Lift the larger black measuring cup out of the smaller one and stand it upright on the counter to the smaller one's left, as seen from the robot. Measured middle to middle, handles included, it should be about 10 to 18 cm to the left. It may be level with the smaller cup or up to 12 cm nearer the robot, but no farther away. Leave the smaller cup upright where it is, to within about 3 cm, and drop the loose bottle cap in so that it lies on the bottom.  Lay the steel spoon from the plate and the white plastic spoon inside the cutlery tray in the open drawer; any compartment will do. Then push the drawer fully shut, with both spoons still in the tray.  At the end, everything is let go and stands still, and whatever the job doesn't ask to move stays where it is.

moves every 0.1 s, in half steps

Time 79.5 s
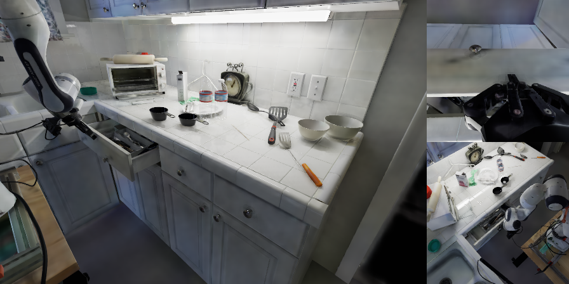C527 R355618487531587537425499566000e350465410

R608510616519504479500
R606510612518502480500
R605510609518502480500
R596510601516502482500
R590510592515504484500
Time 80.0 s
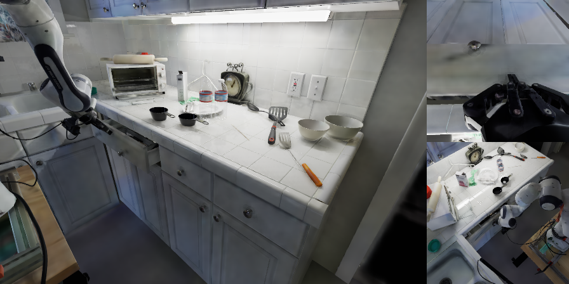C527 R368618502538581545425499566000e353471415

R577510576512504486500
R564510563510502488500e533536526
R554510552509502489500e532532521
R550510547508502491500
R548510543507502493500
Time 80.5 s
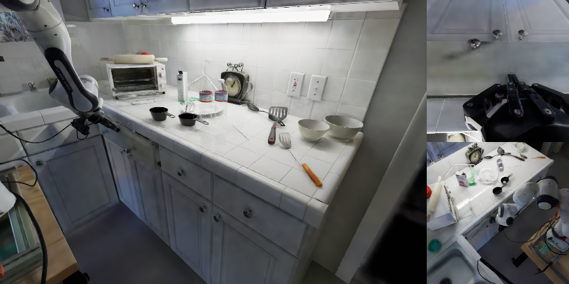C527 R374618509542577549425499566000e355474418

R546510542505502492500
R541510536504504493500
R537510531504504493500
R533510526503502495500
R529510521503502495500
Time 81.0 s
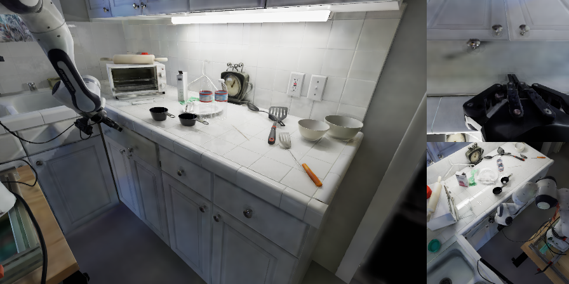C527 R376618511542576550425499566000e356475419

R527510520
R527510520
R526510519
R523508515
R518506512
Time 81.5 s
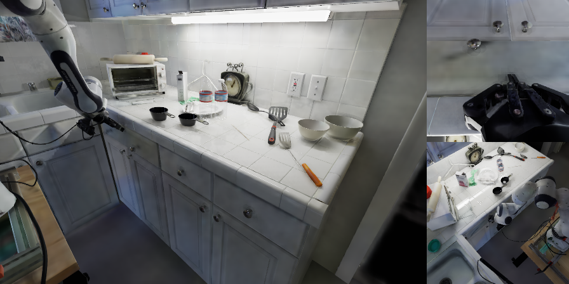C527 R378619513544575550425499566000e357477420

R513504509
R500500500500500500500
hold
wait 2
R489494488500500500514
R478488476500500500507
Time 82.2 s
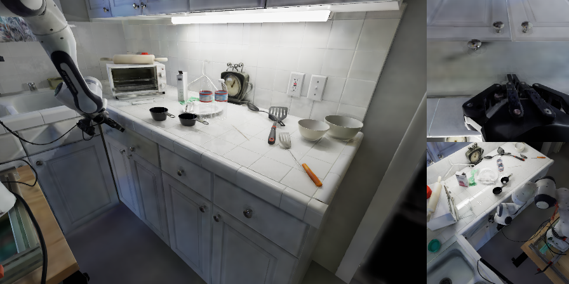C527 R378619512544575550425499566002e357477420

R458472451499500502521
R440456427496500502513
R425418403485500512540
R418382387475500520532
R419360383469498525540
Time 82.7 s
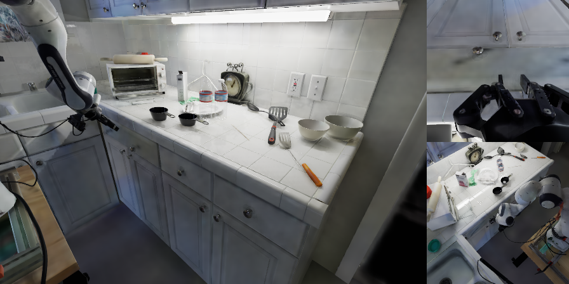C527 R371612505540580544426500568040e355469413

R428356386469498525539
R446388400477496521530
R455418408482496517530
R458442418485496516521
R463464433488496514513
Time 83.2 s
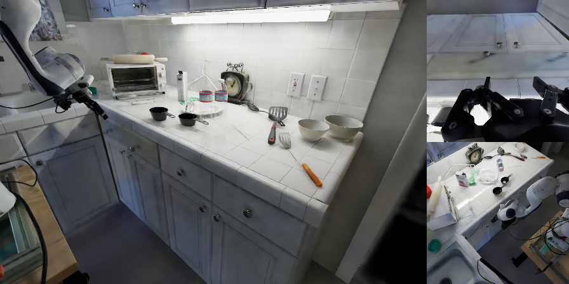C527 R365594496532589533427501568081e351457396

R467476448493496510500
R472486458496496507500
R475492465498496506500
R475494469498496506500
R475492472499496504500
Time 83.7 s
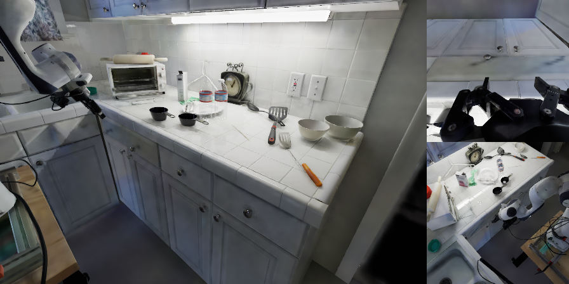C527 R364593493530590531426501567083e350455393

R479492474
R486492481
R493496488
R498498496
hold
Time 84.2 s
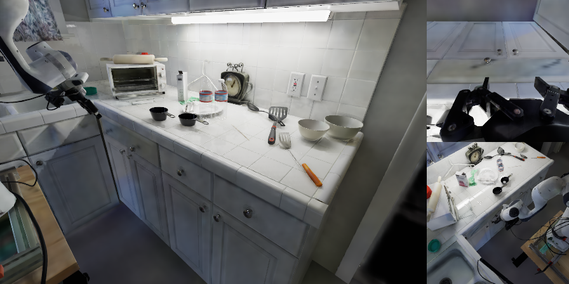C527 R362592489528590532425500566083e348453390

R501504503
R499504504
R499504504
R499504504
R499504504
R499504504
R499504504
R499504504
R499504504
R499504504
R501502506
R501500506
R501500506
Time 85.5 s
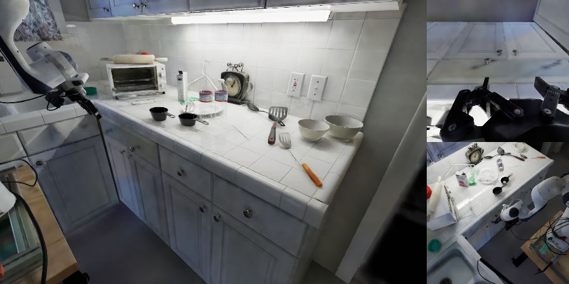C527 R361592489528591531425500566083e349453390

R502500504
R501500503
hold
hold
hold
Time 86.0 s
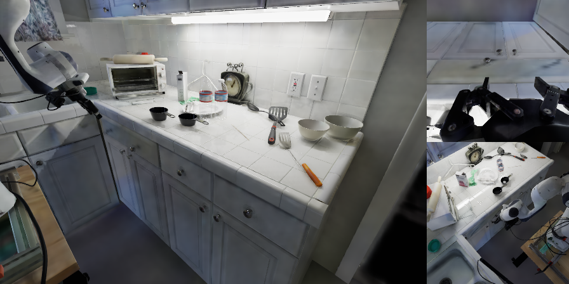C527 R362592490528591532425500566083e349454390

done
